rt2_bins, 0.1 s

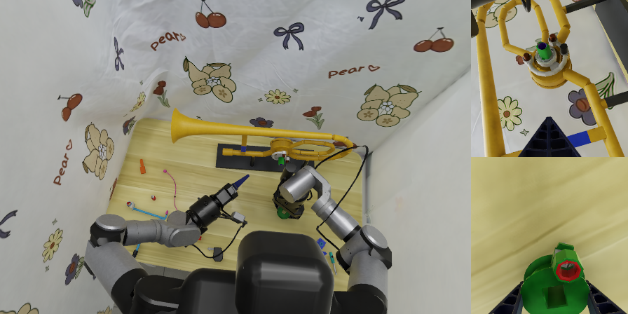R 376 -125 21, 0 0 -100, -57 -82 0, 53. L 445 31 187, 68 -73 -8, 14 24 -96, 0. Camera 20 56 1292, 41 2 -91, 7 -100 1

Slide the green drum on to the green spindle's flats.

0 129 128 140 128 126 128 226 128 128 128 128 128 128 255
